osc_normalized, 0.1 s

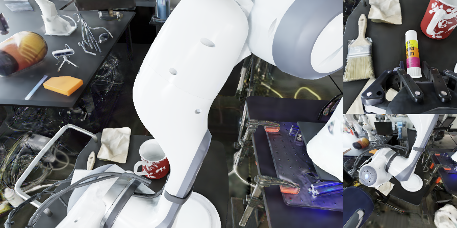R 582 127 22, 4 -67 -74, -100 -5 0, 44. Camera 396 461 669, 9 -74 -66, -99 -12 0

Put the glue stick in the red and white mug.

[-0.002, -0.002, 0.001, 0.000, 0.000, 0.000, 0.06]
